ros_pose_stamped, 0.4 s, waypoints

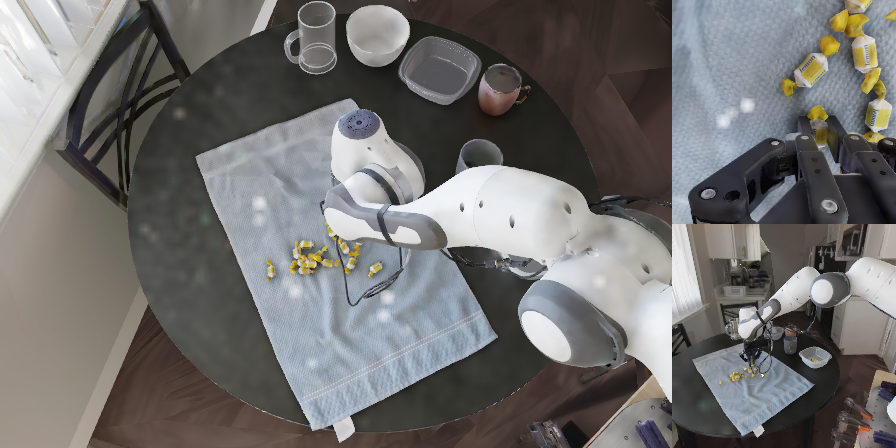R 751 0 15, 0 0 -100, 47 88 0, 15. Camera 329 394 1116, 35 -29 -89, -64 -77 0
pose: {position: {x: 0.7511, y: 0.0002, z: 0.0155}, orientation: {x: 0.240, y: 0.971, z: 0.001, w: 0.002}}
gripper: {position: 0.0147}

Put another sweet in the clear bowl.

pose: {position: {x: 0.7496, y: -0.0011, z: 0.0166}, orientation: {x: 0.236, y: 0.972, z: 0.000, w: 0.000}}
gripper: {position: 0.0000}
